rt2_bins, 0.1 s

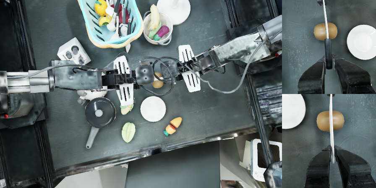R -43 -120 71, 0 40 -92, 100 -2 -1, 2. L -38 4 91, -3 -53 -85, -100 6 0, 11. Camera -118 20 727, 5 -2 -100, -22 -97 0

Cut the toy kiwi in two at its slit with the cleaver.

0 128 128 124 128 128 128 255 128 127 125 128 128 128 255
